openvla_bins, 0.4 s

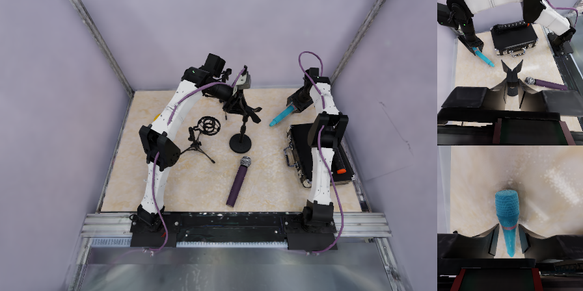R 394 -203 1049, 5 13 99, 59 79 -14, 46. L 102 -139 754, 90 35 26, -19 86 -48, 26. Camera 862, -4 -49 -87

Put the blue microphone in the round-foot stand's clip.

128 128 128 128 128 128 0 128 128 128 128 128 128 0
